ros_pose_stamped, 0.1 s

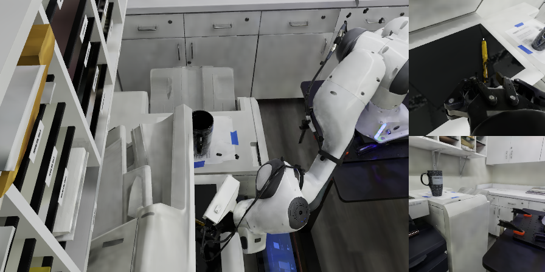R 686 382 37, 57 -36 -74, -56 -83 -3, 56. Camera 746 868 1055, -7 -62 -78, -99 11 0
pose: {position: {x: 0.6857, y: 0.3819, z: 0.0369}, orientation: {x: 0.890, y: -0.280, z: 0.349, w: 0.092}}
gripper: {position: 0.0564}

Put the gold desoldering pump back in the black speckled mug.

pose: {position: {x: 0.6770, y: 0.3753, z: 0.0412}, orientation: {x: 0.894, y: -0.276, z: 0.337, w: 0.104}}
gripper: {position: 0.0558}
